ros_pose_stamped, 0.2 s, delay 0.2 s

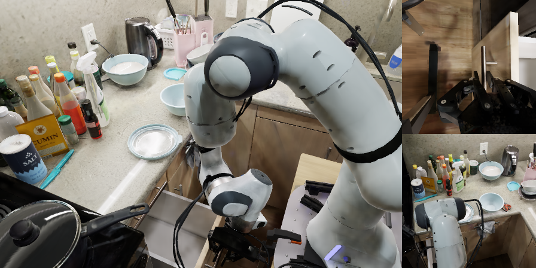R 282 92 -206, 18 36 -91, 98 3 20, 25. Camera 167 482 674, 32 -69 -65, -91 -42 0
pose: {position: {x: 0.2817, y: 0.0920, z: -0.2062}, orientation: {x: -0.669, y: -0.715, z: -0.198, w: 0.059}}
gripper: {position: 0.0247}

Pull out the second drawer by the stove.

pose: {position: {x: 0.2825, y: 0.0911, z: -0.2017}, orientation: {x: -0.670, y: -0.712, z: -0.202, w: 0.057}}
gripper: {position: 0.0241}
